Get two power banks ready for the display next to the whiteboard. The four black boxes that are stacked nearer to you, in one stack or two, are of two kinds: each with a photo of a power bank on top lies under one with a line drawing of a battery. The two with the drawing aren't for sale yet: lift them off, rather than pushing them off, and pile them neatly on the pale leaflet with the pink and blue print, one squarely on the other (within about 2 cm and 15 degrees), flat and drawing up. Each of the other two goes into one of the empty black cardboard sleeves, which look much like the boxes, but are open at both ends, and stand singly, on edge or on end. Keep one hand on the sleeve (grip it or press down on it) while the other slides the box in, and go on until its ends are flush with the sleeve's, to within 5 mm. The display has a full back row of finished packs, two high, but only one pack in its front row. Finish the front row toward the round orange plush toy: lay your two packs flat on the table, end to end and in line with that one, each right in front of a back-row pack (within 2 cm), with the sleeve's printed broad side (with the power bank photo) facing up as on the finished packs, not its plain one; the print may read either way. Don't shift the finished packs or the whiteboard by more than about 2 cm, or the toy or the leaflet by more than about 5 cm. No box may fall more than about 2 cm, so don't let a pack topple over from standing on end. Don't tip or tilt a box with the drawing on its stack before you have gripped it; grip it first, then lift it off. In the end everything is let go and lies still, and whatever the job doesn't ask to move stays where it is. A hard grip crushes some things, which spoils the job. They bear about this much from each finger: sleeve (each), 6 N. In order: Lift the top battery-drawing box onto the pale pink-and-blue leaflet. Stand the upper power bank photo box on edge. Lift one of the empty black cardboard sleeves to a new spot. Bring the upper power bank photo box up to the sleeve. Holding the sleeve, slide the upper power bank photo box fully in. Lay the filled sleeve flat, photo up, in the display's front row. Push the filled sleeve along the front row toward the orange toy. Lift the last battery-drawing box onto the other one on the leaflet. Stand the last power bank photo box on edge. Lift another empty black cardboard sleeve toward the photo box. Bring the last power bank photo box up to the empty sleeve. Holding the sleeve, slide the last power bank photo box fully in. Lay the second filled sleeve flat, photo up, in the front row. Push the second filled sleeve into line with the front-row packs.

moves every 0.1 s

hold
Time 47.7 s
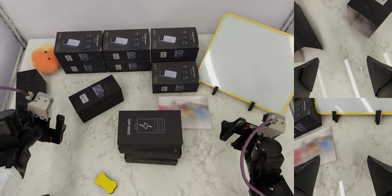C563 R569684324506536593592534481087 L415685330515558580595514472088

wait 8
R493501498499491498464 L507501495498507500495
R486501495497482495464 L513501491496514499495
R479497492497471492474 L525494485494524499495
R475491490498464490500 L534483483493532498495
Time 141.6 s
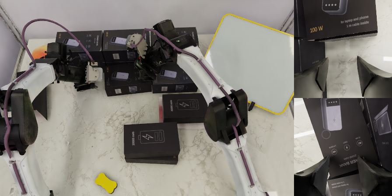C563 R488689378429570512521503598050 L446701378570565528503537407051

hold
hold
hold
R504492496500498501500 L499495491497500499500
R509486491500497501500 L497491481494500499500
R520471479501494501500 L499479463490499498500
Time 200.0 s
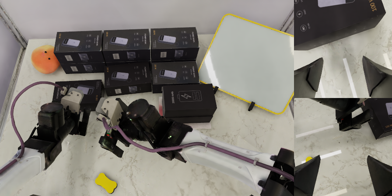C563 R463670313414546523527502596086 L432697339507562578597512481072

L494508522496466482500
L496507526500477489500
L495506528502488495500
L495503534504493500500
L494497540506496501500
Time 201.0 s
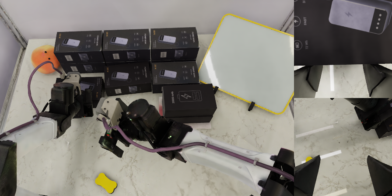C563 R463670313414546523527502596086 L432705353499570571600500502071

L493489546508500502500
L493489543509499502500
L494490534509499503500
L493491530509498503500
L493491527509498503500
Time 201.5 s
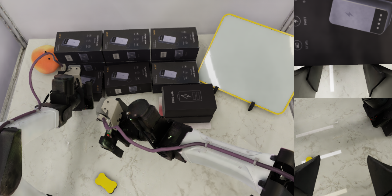C563 R463670313414546523527502596086 L431705360500571571600499501071

L493491525509498503500
L493491525509498503500
L493491525509498503500
L493491525509498503500
L493491525509498503500
L493491525509498503500
L493491525509498503500
L495486524512497503500
L497482523515496502500
L498481523516496502500
L499480522516497502500
L497485521512498502500
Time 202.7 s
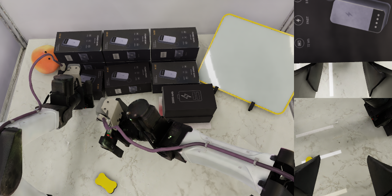C563 R463670313414546523527502596086 L432704362500567574600499501071

L496487522509498503500
L495487525509498503500
L495487529509498502500
L495486529509497502500
L495486528509497502500
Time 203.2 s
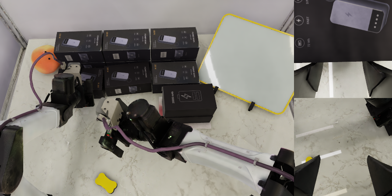C563 R463670313414546523527502596086 L432704364500567574600499501071

L495489521508497503500
L495492515507498503500
L495494512506498503500
L495495509505498503500
L495497507504498503500
L495498504504498503500
L494499502503498503500
L494500500503498503500
L494500500503498503500
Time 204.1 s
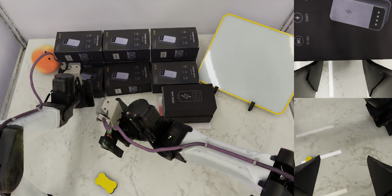C563 R463670313414546523527502596086 L432705363500568574600499501071

L494498501503498503500
L494496504504498503500
L495494505505498503500
L495494505505498503500
L495494506505498503500
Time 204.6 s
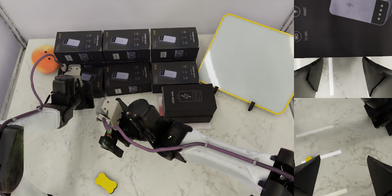C563 R463670313414546523527502596086 L432706362500568573600499501071

L495493506505498503500
L495493506504498503500
L495494504503498502500
L497496503502499502500
L498497502
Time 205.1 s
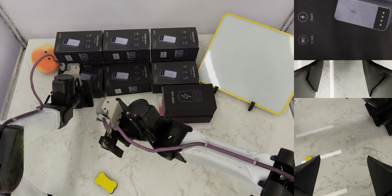C563 R463670313414546523527502596086 L430704364497565576600501503071

L499498501
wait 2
L500498502
L499497505501500500500
L498492510503499500500
L496487515505499500500
L495485518506499500500
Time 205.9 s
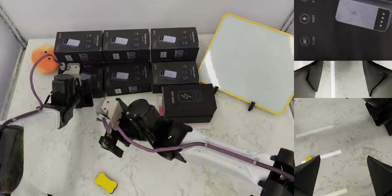C563 R463670313414546523527502596086 L430704364497565576600502503071

L494483520506499500500
L495481523506499500500
L494480526505499499500
L494483524505498499500
L495487519504498499500
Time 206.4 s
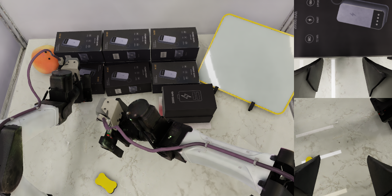C563 R463670313414546523527502596086 L430700368497562578600502503071

L497496512
L498499509
L499504504499499499500
L501508500498500498500
L501508499
L501510496497500498500
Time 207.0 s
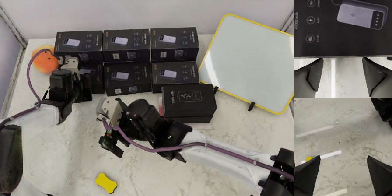C563 R463670313414546523527502596086 L429699368497562579600502503071

L502512492497500499500
L502513491496500498500
L502511492497500498500
L502507493
L502506491
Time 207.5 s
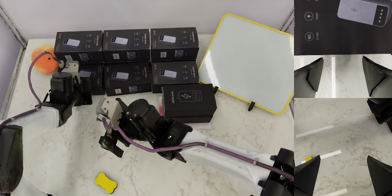C563 R463670313414546523527502596086 L429703365496564577600502503071

L502505490
L502502493
L503500497
L503500500
L503501500
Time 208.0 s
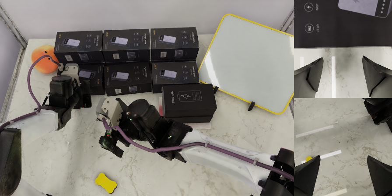C563 R463670313414546523527502596086 L429703363496564577600502503071

L503502500
L503502500
L503502500
L503502499
L502502499
L502502499
L501502499
L501502499
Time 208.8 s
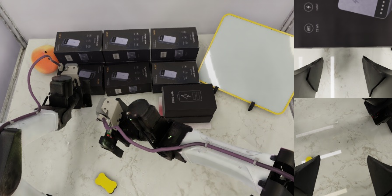C563 R463670313414546523527502596086 L429703363497564577600501503071

L501502499
hold
hold
L499501488498500501516
L499501477496499501516
L499495464495498501512
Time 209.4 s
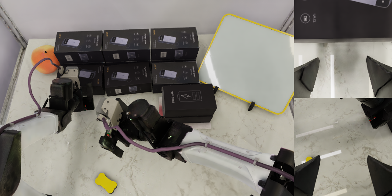C563 R463670313414546523527502596086 L429704360497566575600501503086

L499487458496498501500
L497484454496498502500
L495491462495498502500
L494485456494498503500
L494478449494498503500
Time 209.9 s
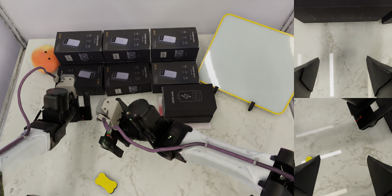C563 R463670313414546523527502596086 L431697348499565576600500502086

L496472453496498503500
L496470464498498502500
L495486479497498503500
L494498487495498503500
L495501493496498503500
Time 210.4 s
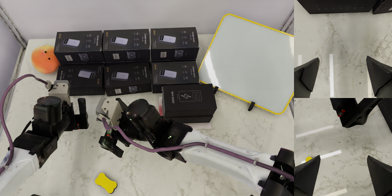C563 R463670313414546523527502596086 L431686336500563577600499501086

L495499497497498502500
L495497498498498502500
L495497499499498502500
L496496500
L496496500
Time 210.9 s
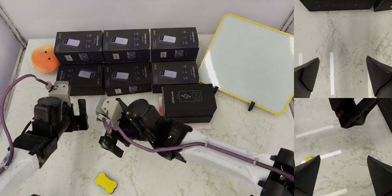C563 R463670313414546523527502596086 L431687335499565576600500501086

L496496500
L497495501
L499495502
L499496502
hold
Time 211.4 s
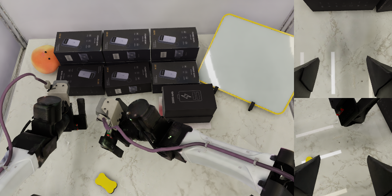C563 R463670313414546523527502596086 L430686335497565576600501503086

hold
hold
hold
hold
hold
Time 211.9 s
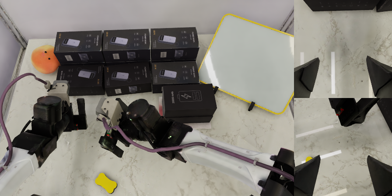C563 R463670313414546523527502596086 L430686335497565576600501503086

hold
hold
hold
hold
hold
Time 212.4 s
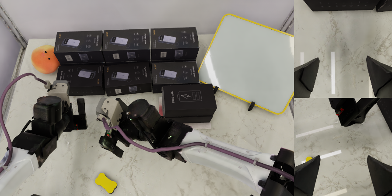C563 R463670313414546523527502596086 L430686335497565576600501503086

hold
hold
hold
hold
hold
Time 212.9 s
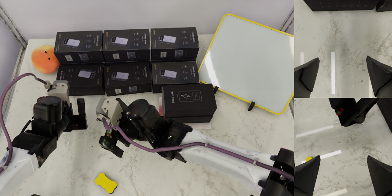C563 R463670313414546523527502596086 L430686335497565576600501503086

done
